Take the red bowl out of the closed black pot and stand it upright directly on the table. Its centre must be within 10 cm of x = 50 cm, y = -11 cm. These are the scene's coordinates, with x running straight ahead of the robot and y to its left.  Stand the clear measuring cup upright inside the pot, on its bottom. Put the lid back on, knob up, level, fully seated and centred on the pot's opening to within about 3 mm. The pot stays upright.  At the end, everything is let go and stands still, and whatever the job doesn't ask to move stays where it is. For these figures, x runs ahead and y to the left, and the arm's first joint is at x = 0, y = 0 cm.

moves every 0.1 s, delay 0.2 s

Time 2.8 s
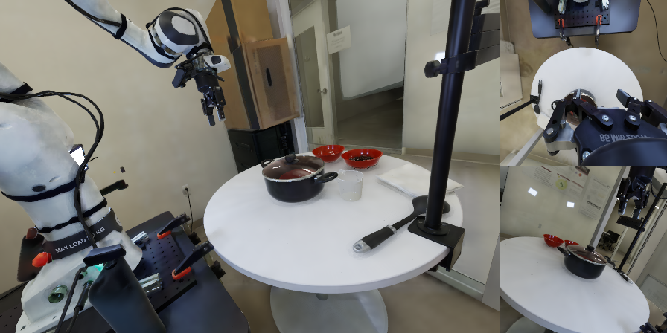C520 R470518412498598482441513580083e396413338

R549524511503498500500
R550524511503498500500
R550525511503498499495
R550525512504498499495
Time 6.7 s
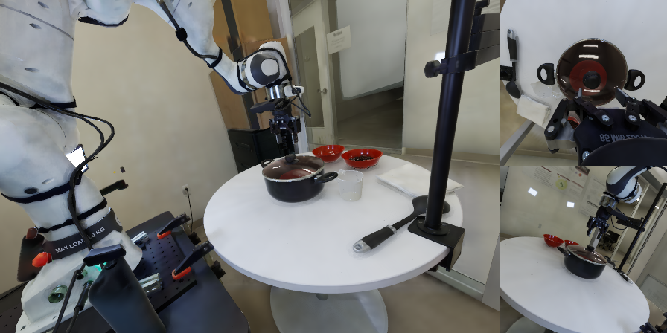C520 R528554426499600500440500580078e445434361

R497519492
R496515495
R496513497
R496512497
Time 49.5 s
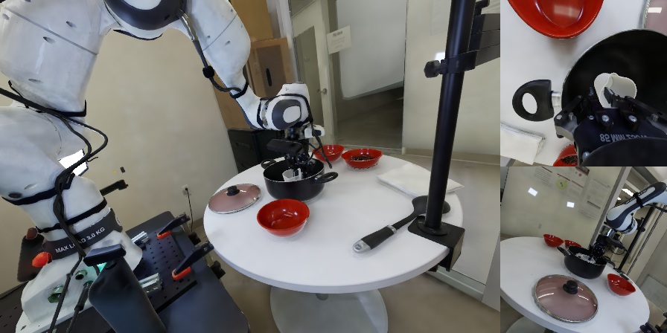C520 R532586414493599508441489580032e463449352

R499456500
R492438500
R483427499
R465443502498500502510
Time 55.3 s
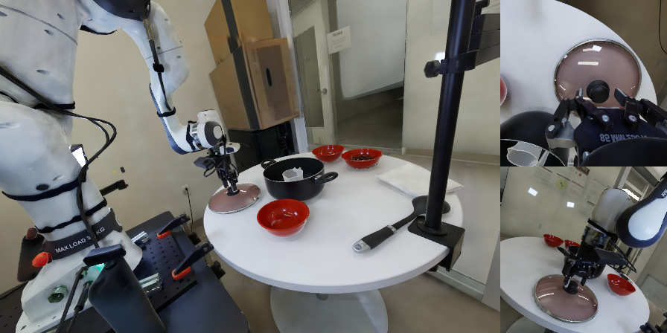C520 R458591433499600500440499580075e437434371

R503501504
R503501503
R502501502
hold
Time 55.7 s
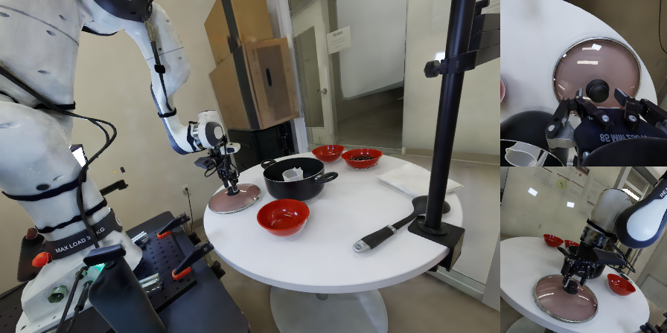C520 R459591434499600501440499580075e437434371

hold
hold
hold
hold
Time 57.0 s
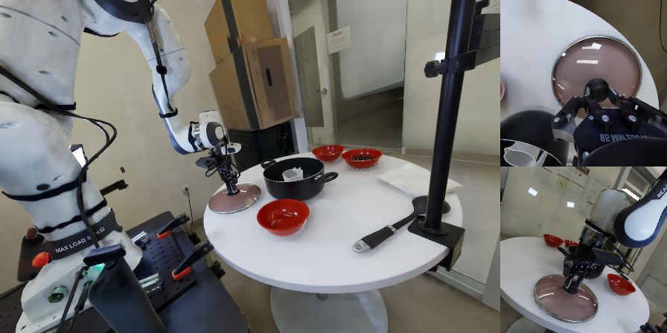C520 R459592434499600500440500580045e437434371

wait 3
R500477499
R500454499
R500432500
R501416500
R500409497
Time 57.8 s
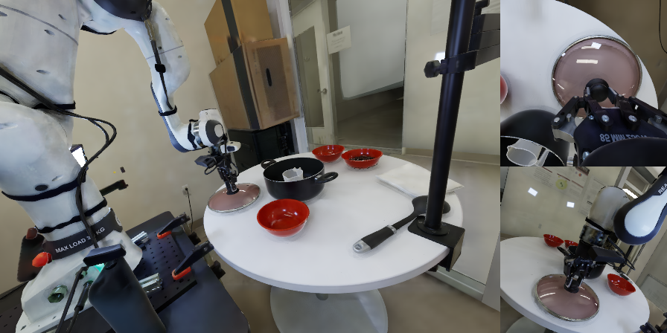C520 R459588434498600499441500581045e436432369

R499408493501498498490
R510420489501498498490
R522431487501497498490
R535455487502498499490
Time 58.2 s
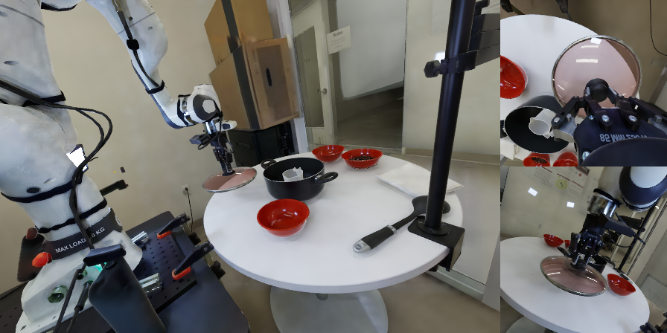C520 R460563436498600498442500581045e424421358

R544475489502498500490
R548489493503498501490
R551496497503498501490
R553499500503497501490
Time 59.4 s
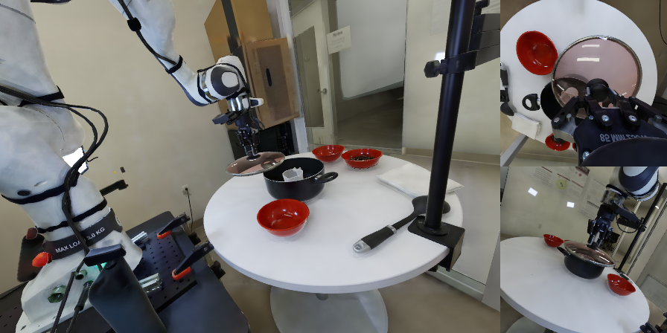C520 R495554426500600498442501582045e430422354

R559501501502496500490
R557501501502496500490
R553501502502496500490
R544500504502497500490
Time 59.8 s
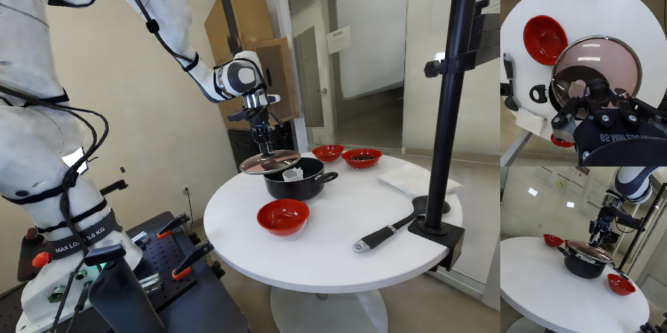C520 R510555424499600499442501582045e437426354

R536504505501497500490
R529507505501497500490
R524509505501496500490
R521509505502496500490
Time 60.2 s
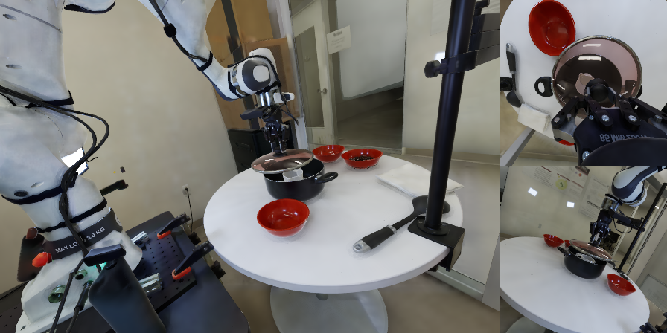C520 R519556423499600498442501582045e444431355

R519507504502496499490
R518505504502497499490
R518503504502497499490
R518503505502497499490
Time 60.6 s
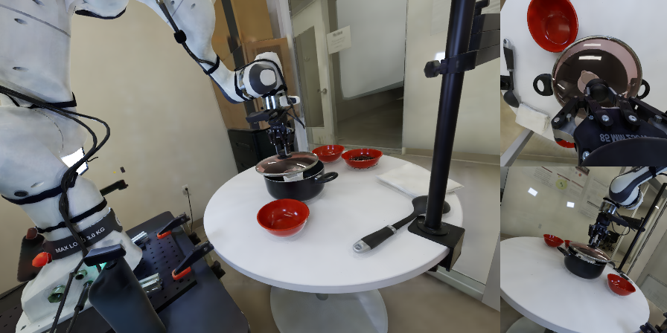C520 R522560423498600498442500582045e447434356

R518503504502497499490
R515502504502497499490
R513500504502497499490
R511498505502496499490
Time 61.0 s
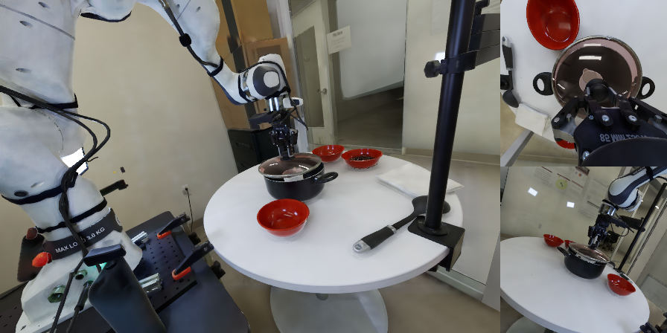C520 R525562423498600498442500582045e449435356

R510496505502496498490
R509496505502496498490
R509496504502497498490
R508497504502497499490
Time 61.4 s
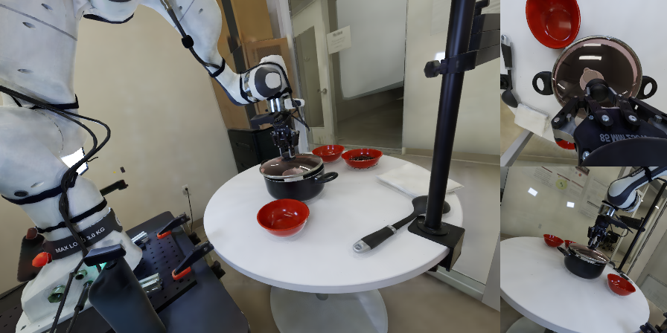C520 R526562423498600498442500581045e450436356

R506498503
R504500502
R501501501
hold
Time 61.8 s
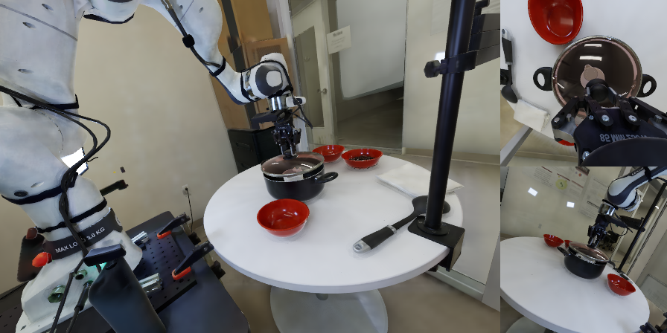C520 R528561423499600499439500580045e450436356

R499501501
R498500501
R498499501
R498499501
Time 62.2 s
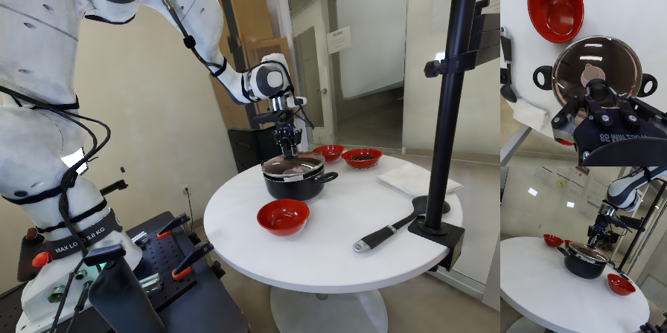C520 R528562424500600500439500579045e450437356

R498499501
R498502501
R498505501
R497507500
R497510500
R497508500
R498506499
R498503499
R499501499
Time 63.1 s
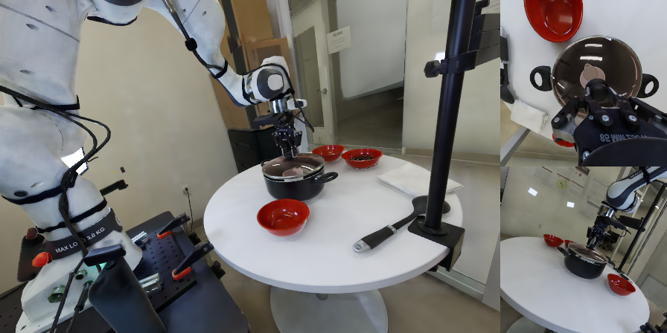C520 R528564424499600500439499579045e451437356

R499500499
R499500498
R499500498
R499500498
R499503499
R499506499
R499509499
R500511499
R501509499
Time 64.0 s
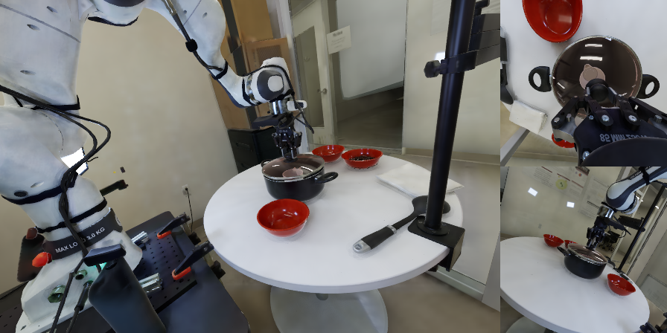C520 R527565424499600501439499579045e451438356

R501506498
R501504499
R500504499
R500504499
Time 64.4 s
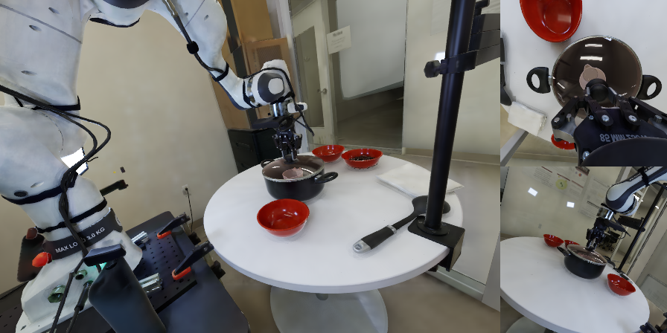C520 R527566424499600501439499579045e452438357

R500504499
R500504499
R500504499
R500504499
R500504500
R500503500
R500503500
R500503500
R500503500499501500530
R500503500499501500530
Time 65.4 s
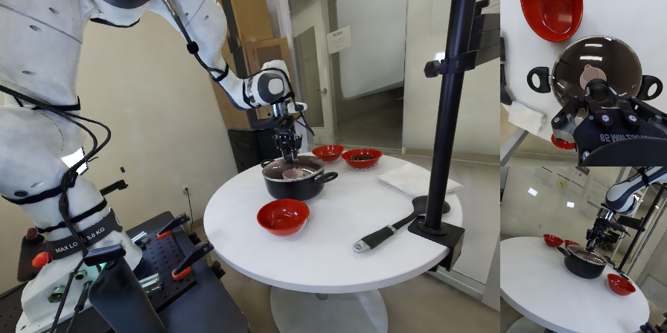C520 R527566424499600500439499579045e452438357

R500503500499501500530
R499502500500501500522
R500500500500500500513
hold
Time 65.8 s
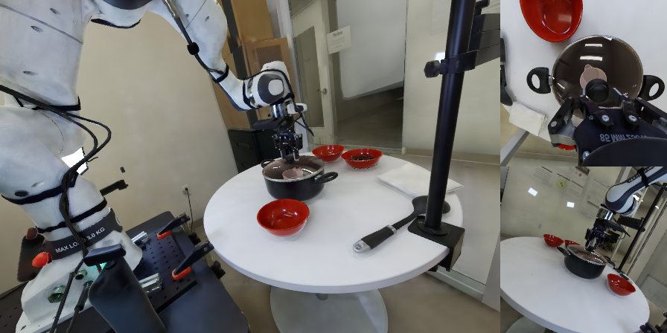C520 R527567424500600500440500580066e452439357

hold
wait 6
R500476500
R500453500
R498433499
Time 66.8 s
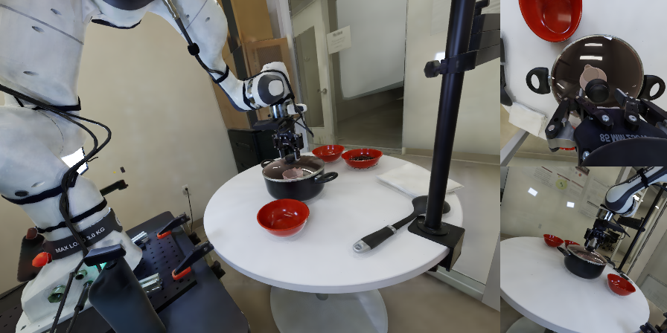C520 R528567424500600500440500580075e451438357

R495421499
R491440499
R490465499501499504500
R489488499502499504500
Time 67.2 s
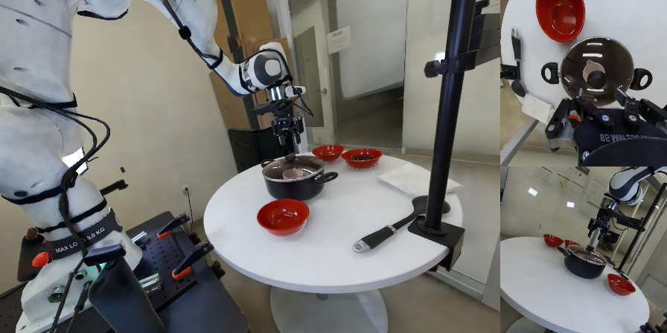C520 R530548424503600499441503581075e446433355

R490502500502499505500
R491505500502499505500
R491504501502499505500
R493503501502499504500
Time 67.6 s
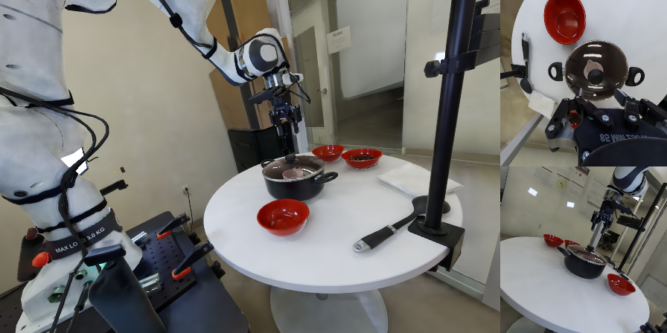C520 R529544424503600498441503581075e443430354

R495502501
R497501501
hold
hold
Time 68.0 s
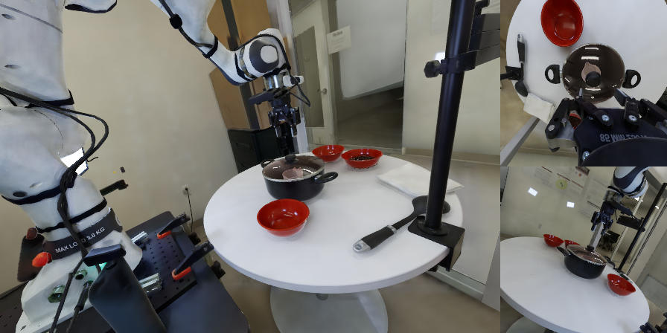C520 R528545424499600500440500580075e444430354

hold
hold
hold
hold
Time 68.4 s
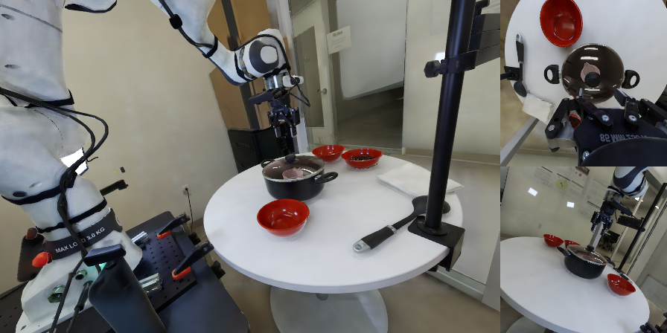C520 R527545424499600500440499580075e444430353

hold
hold
hold
hold
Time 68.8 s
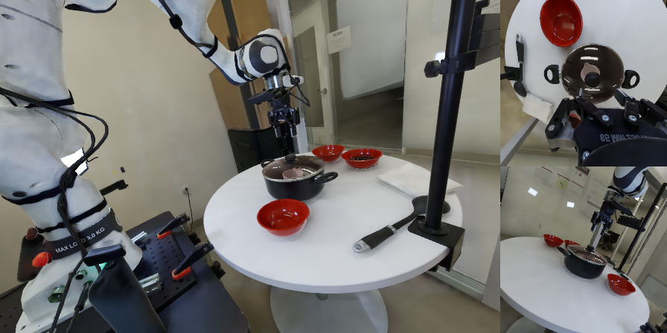C520 R527545424499600500440499580075e444430353

hold
hold
hold
hold
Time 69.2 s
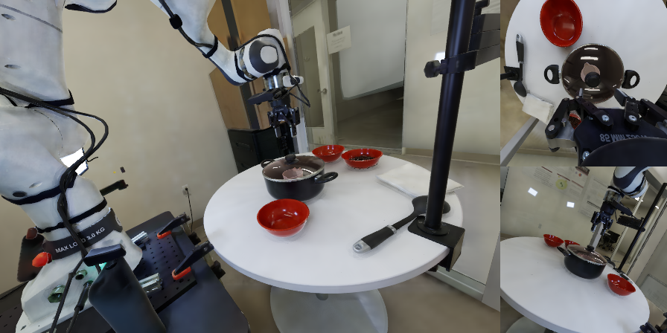C520 R527545424499600500440499580075e444430353

hold
hold
hold
hold
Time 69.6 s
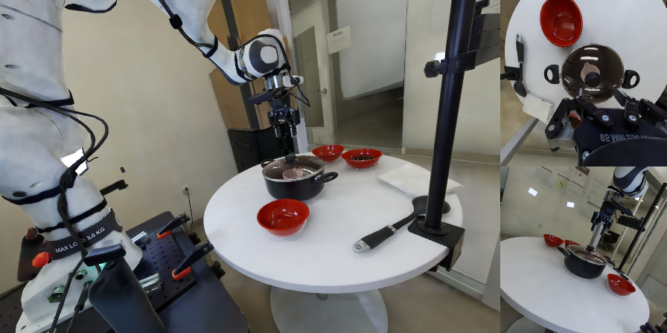C520 R527545424499600500440499580075e444430353

done
